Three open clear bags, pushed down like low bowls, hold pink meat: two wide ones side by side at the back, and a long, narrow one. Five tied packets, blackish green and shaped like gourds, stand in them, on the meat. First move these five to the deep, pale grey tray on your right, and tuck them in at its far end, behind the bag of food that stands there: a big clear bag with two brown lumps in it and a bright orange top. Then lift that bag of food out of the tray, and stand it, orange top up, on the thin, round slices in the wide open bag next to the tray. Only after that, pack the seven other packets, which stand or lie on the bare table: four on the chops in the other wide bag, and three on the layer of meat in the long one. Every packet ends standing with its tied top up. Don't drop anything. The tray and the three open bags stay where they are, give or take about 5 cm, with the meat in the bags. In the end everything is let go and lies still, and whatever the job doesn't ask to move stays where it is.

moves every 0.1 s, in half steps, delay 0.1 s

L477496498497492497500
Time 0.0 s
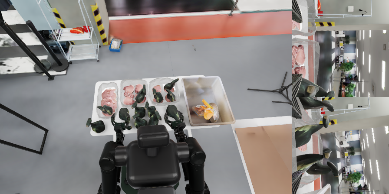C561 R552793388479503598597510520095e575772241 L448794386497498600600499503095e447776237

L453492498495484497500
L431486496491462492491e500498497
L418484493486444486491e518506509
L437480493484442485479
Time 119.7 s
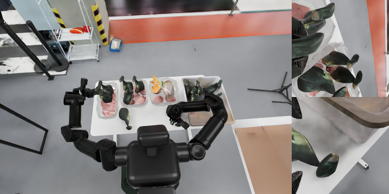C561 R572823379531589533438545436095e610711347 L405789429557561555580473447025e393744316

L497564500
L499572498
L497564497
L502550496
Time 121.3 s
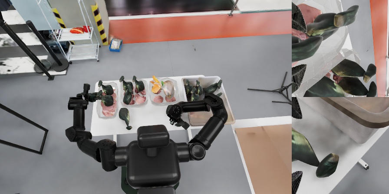C561 R572823379531589533438545436095e610711347 L405807429555561556582473449065e395749314

hold
L490486488
L476474475
L460458447504504502500
L455450425507508505500
L477478399520522517500
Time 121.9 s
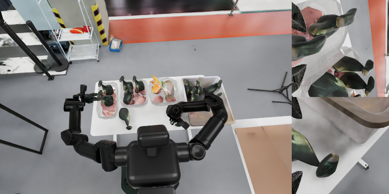C561 R572823379531589533438545436095e610711347 L398799420556560556580475446065e389746304

L508508383532536525500
L528542376533542527508
L535546386536544530508
L542544398536546530515
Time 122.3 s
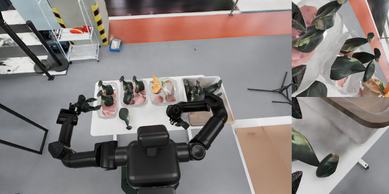C561 R572823379531589533438545436095e610711347 L402799399561555557563510423070e382740284

L547538407537546529512e500502450
L553528423542542527516e508518457
L556520434543540526512
L564518440545540528511
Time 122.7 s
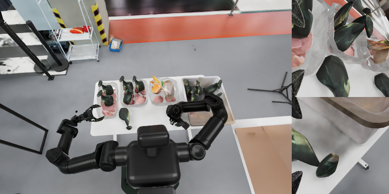C561 R572823379531589533438545436095e610711347 L414805383568553552528547416087e382741274

L567518446545538528507
L575520446545538528500
L578520450546538529500
L589524450546538529500
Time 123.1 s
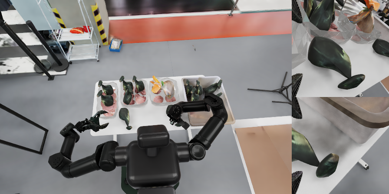C561 R572823379531589533438545436095e610711347 L426811373570552549494572431094e385746269

L598528451546536529500
L597528475537528521500
L592528500527520514500
L568520515516510507500
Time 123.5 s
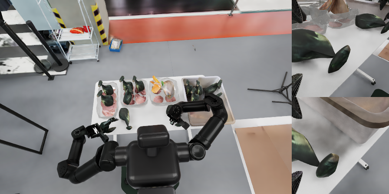C561 R572823379531589533438545436095e610711347 L447820365570553547462584461094e393757262

L547512515506504500500
L520506512
L507502505
hold
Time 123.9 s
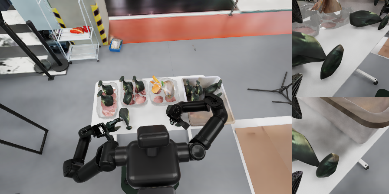C561 R572823379531589533438545436095e610711347 L453821367571552547461585464094e396762264

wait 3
L515512511500498506500
L528524521500498513500
L546528526502500514500
L553532531500498516500
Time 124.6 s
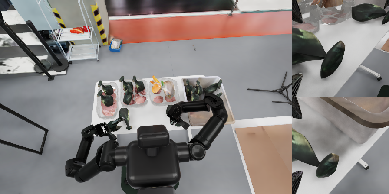C561 R572823379531589533438545436095e610711347 L455826370567557548456582463094e398764265

L547526528501500507500
L539518522
L520516517500500500460
L516512513499500498460
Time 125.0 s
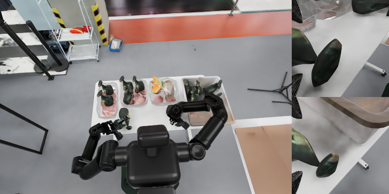C561 R572823379531589533438545436095e610711347 L464832375564560548452580463090e403770269

L506506508500500500460
L503502503500500500460
L501500502500500500460
L500500500500500500460
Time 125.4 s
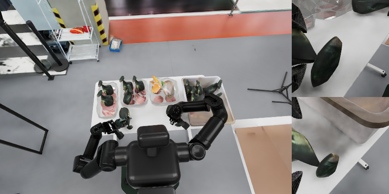C561 R572823379531589533438545436095e610711347 L465832376564560548452580463064e403771270

L500500500500500500460
hold
L503476500
L507452499
L517416501498492491490
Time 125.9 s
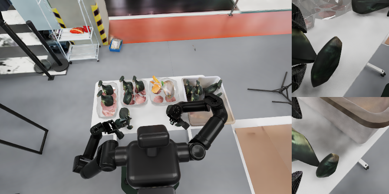C561 R572823379531589533438545436095e610711347 L466829376564561547452579462063e404771268

L524396501493484485490
L536376499486474475490
L543360498483466467490
L518354511479458460490
